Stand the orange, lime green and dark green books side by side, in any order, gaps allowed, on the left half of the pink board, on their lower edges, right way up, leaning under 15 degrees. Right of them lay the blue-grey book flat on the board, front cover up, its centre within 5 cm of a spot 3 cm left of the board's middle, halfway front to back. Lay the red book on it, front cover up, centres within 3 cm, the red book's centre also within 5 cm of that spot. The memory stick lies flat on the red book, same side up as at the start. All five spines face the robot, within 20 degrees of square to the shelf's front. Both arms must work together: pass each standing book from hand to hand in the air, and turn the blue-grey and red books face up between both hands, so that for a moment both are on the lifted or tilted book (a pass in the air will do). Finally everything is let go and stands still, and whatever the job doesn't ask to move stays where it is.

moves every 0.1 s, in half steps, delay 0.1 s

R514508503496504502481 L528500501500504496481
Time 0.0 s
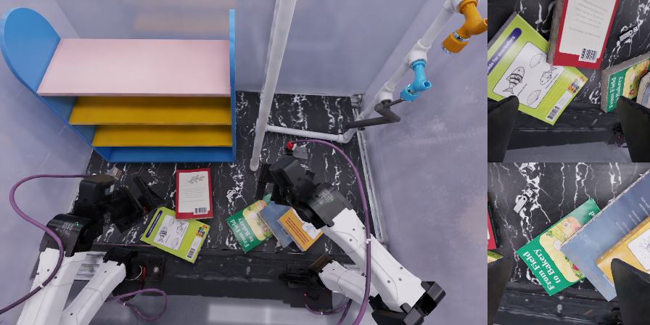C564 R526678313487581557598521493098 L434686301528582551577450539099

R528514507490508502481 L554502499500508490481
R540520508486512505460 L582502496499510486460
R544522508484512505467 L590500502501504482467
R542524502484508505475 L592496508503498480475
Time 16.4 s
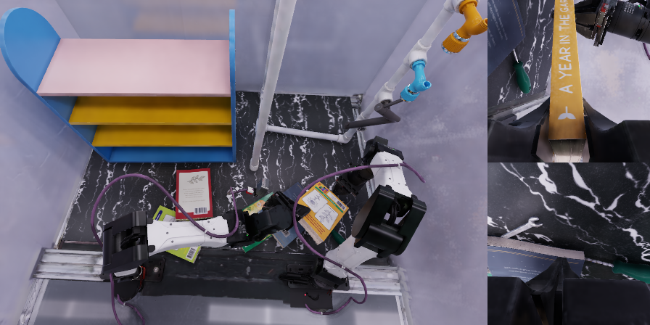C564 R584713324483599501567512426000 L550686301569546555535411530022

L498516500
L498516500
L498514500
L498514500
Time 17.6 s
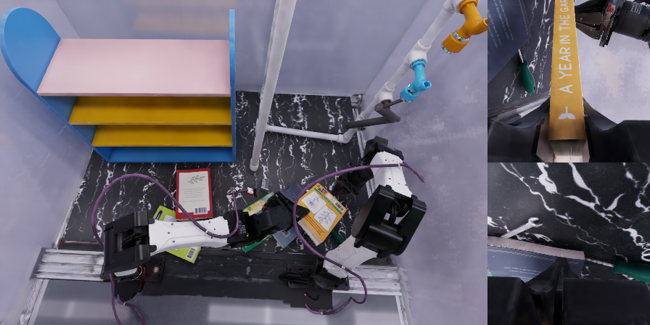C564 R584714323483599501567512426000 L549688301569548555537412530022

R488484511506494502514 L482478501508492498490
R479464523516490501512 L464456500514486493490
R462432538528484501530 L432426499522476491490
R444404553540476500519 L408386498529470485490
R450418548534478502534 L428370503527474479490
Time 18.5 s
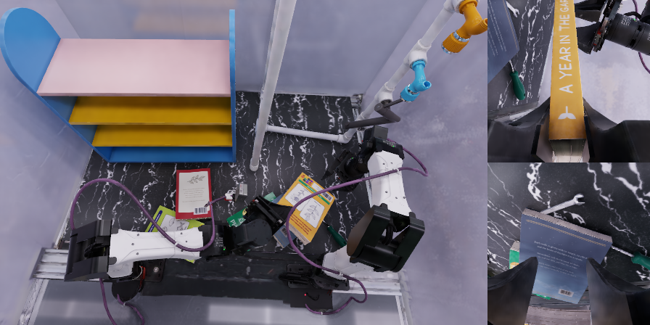C564 R576698330483597519574526438052 L534674299562535570529407521022

R425370534549466518535 L374374506531460479490
R425370528547466520522 L370370508529458477490
R423372522547466524522 L368374512525458477490
R419374516545466526508 L369380514523460477490
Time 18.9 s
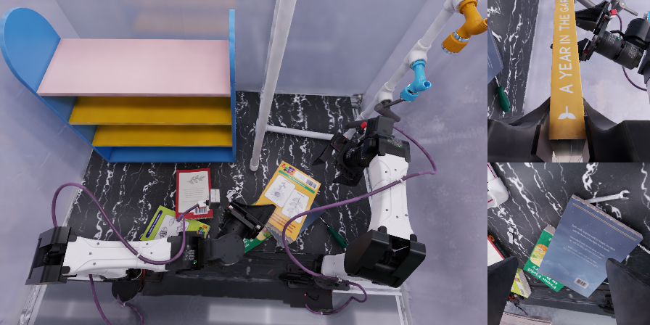C564 R567681333474589537579541455090 L518659297554520582519402511022

R412372510547468528505 L367392516519462479490
R408370506547470530500 L363402520517464481490
R398368501548474532500 L365412524513468483490
R392366497546480536500 L367420528511472485490
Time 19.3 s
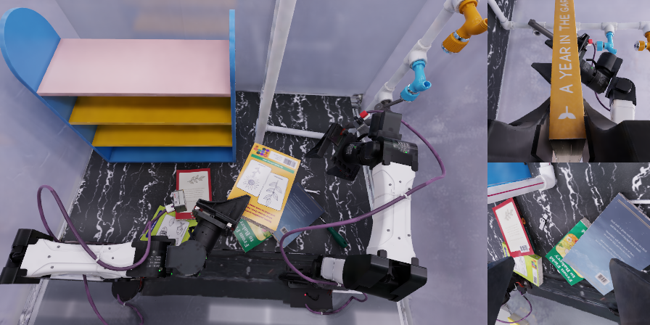C564 R557665332461578549578556473095 L500642298544505590505400503022

R394378499542484536500 L383436529509478488490
R400388501538488536500 L401454531508484492490
R410402502534492534500 L421470530508488496490
R412414500528494535500 L433480531508490500490
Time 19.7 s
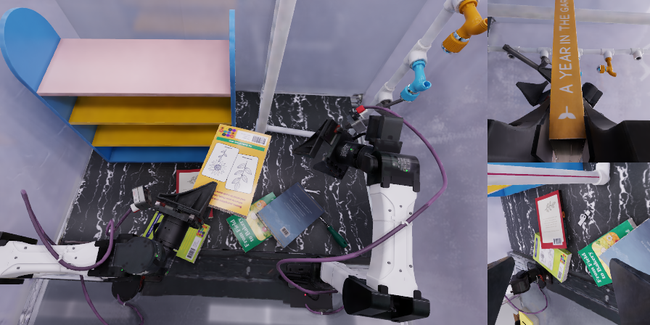C564 R543650329448563558571569488095 L483629301535496594493400499022

R412424498524494535500 L441484529510494500490
R414424496524494535500 L447482524510496500490
R414422496524494537500 L455478524512500497490
R416420496524494539500 L463474522514504495490
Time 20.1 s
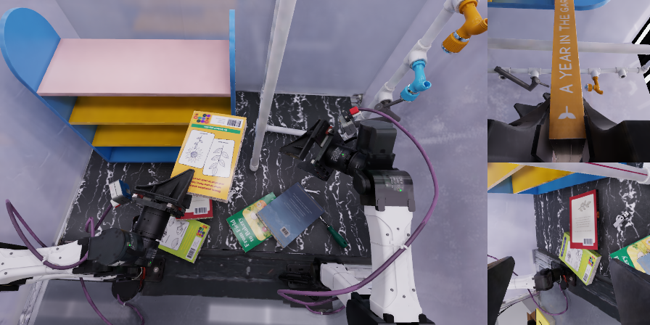C564 R531642325439550562561579495095 L471625306527492596489401495022

R418418498524496537500 L471476521516506495490
R422416500524498539500 L477476519518508497490
R422412504524500539500 L483474519520510497490
R428414505524500537500 L489472517522510497490
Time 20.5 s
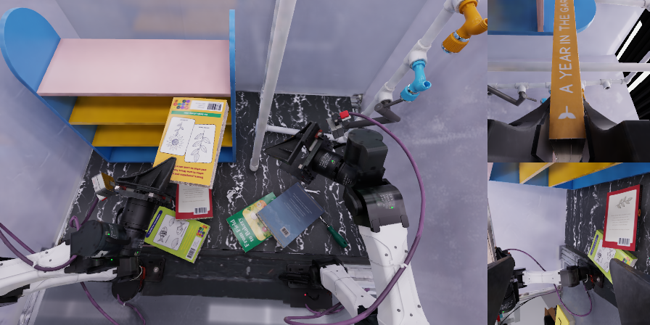C564 R519634320430536562547588503095 L462621312521485597484402488022

R426408509528500537500 L495468520524512497490
R426406511530500537500 L499462522526512497490
R429406513532502537500 L501458522528512497490
R427404521534504532500 L503454530528514495490
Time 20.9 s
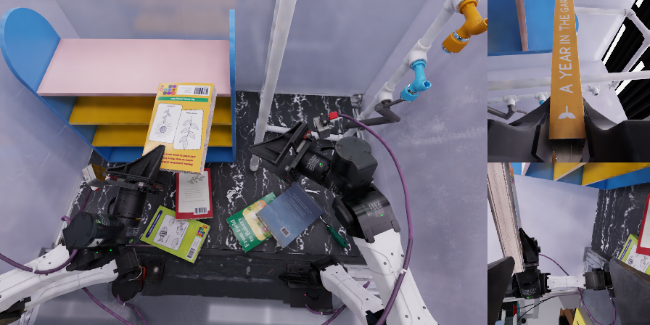C564 R508625317424521562534594510095 L457617317517476595482404479022

R425402530537506530500 L508452534530514495490
R424404536539508528500 L514456541528516497490
R420412544539510522500 L516458547526518497490
R428416545539514518500 L516458541526520495490
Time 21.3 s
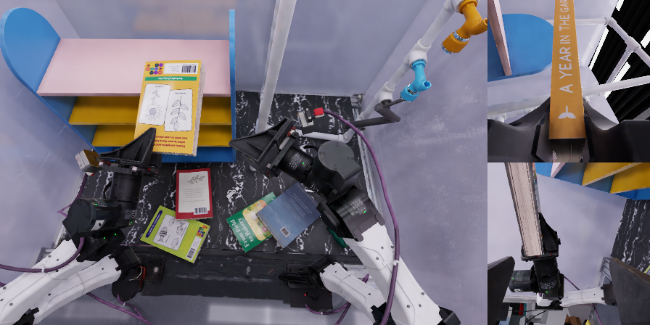C564 R497618318422507563524595520095 L453613325514466593482407468022

R438416543541514514500 L510452534524520493490
R450414538541514512500 L507446520524520491490
R463418530539512512500 L502438504524518489490
R469426523535510510500 L498434498524516489490
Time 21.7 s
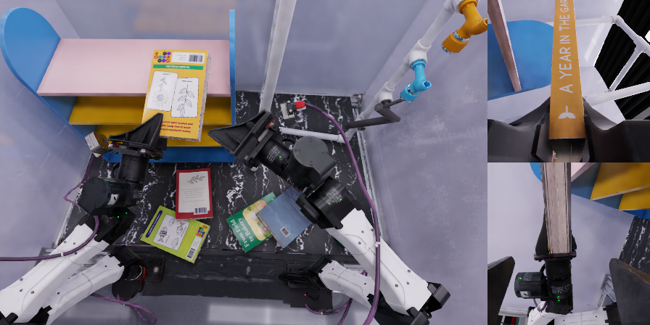C564 R487615322425499566524593528095 L454615336517464592484407466022

R471434519531508511500 L496434496524514489490
R473438517528506509500 L494434496522512489490
R473442513526506509500 L492438496520510489490
R473444513524506507500 L494438494520510489490
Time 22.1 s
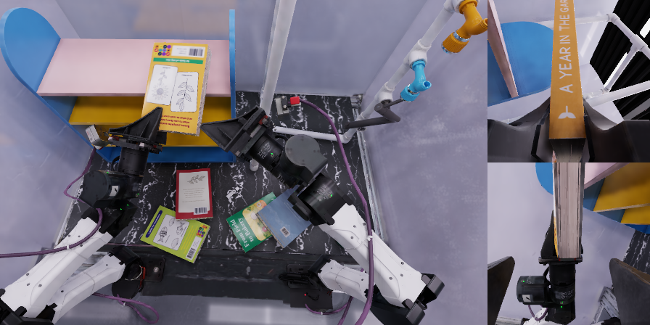C564 R484612325427495568524591533095 L454614339519461590483408464022

R472444511524504507500 L492440494520510489490
R472444511524504507500 L490440496518508489490
R478448509522504509500 L492442492518508491490
R484450507520502509500 L493442486516508491490
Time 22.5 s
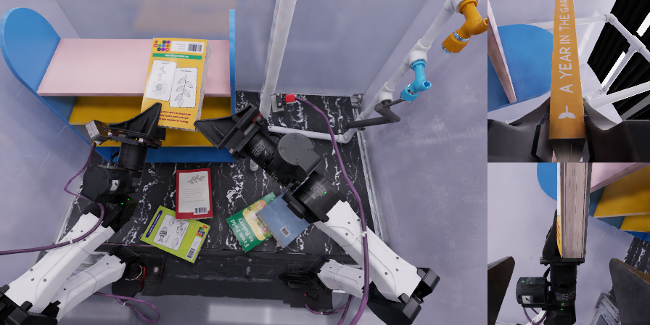C564 R481611326428493569526590536095 L453613342519459589482409462022

R488450505518502509500 L495444480516508491490
R488452505516500509500 L495444480516508491490
R488454505516500509500 L495446480516506491490
R488454503516500509500 L493446480516506491490
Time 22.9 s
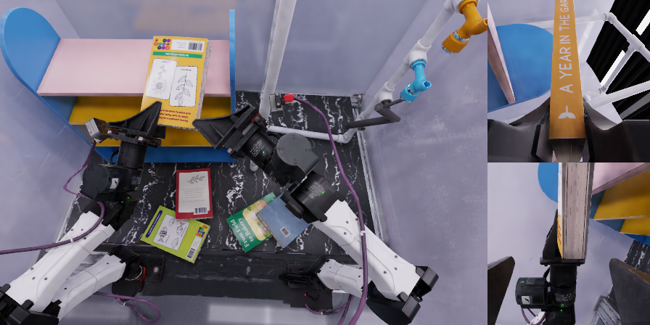C564 R481610326429491569526589537095 L453612342520459589481409462022

R490460500514500507500 L493450482514504491490
R494470498510500506500 L495466488510504494490
R498480498506500504500 L498486494
R500490500 L502504502
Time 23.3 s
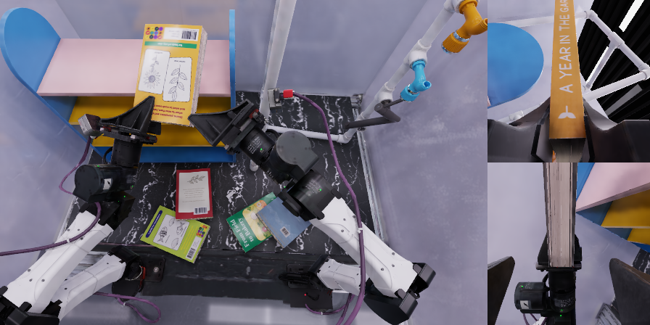C564 R479606327429485569523587543095 L452605339520451585476414456022

L502512506
R498506502 L502514506
R498508500 L502514506
R500506500 L502514506
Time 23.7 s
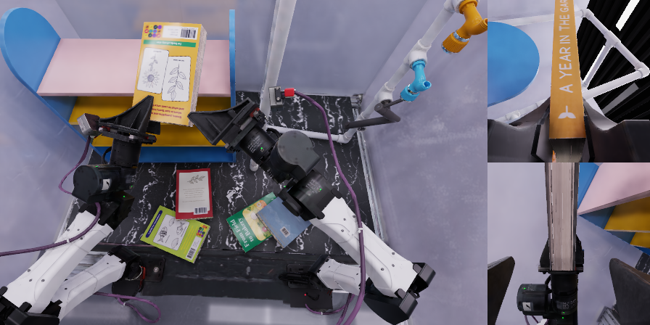C564 R479604327429484569522587544095 L452604339520450584475414455022

R500504500 L502514506
R500506500 L502514506
R500506500 L502512506
R500506500 L502512506
R500504500 L500510504
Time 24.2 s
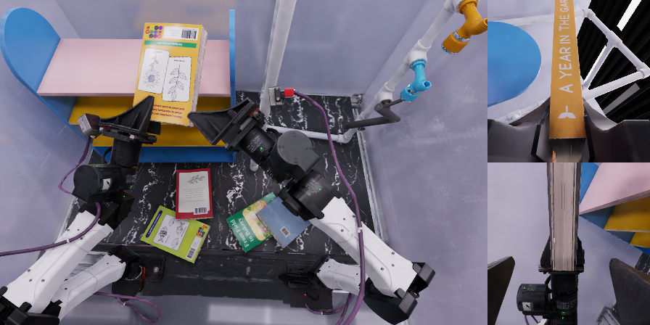C564 R479604327429484569522587544095 L453605339521451585476414456022

R500506500 L500508502
R500504500 L500506502
L500504502
L500504502
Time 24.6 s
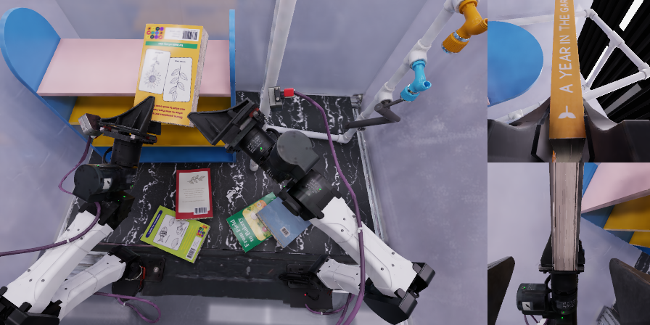C564 R479605327429484569523587543095 L453605339521452585476413457022

L500504502
L500504502
L500504502
L500504502
R487490519 L500504502
R472482537502502502500
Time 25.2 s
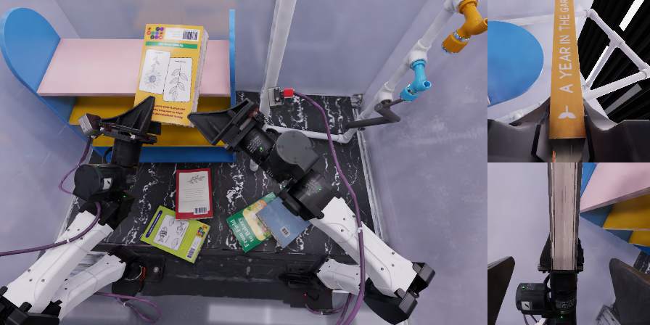C564 R479605327429485569523587543095 L453605339521452585476413457022

R456480552502502502493
R454488554500502500493
R462492546500502500494
R474488533
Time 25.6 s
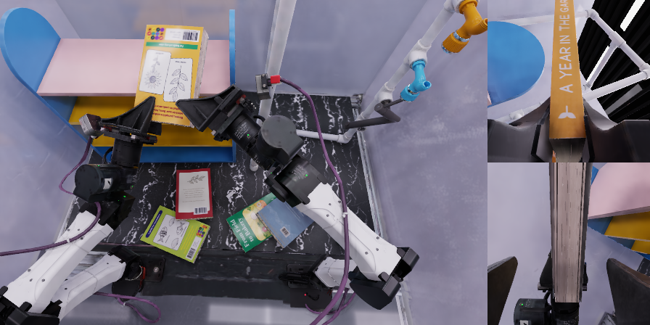C564 R472603334429485569523587543090 L453606339521452585476413457022

R483486525502502502476
R485490523502502500476
R487494521500502500483
R487498521
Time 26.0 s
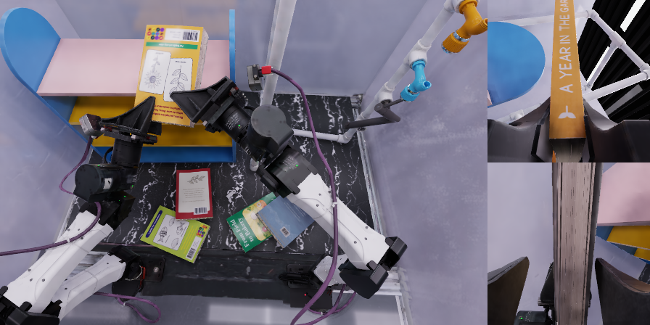C564 R469601337429483569522587544066 L453606340520452585476413457022

R489502521
R491500518
R491500516500502500472
R493500516500502500472
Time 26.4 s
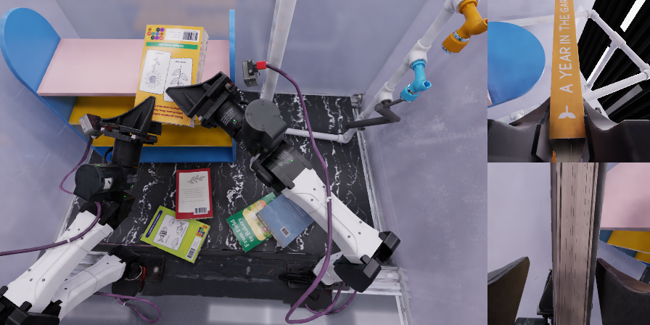C564 R466601339429484569522587544063 L453606340520452585476413457022

R495500512500502500460
R498500510500502500461
R500498506500500500467
R502498506502502498480
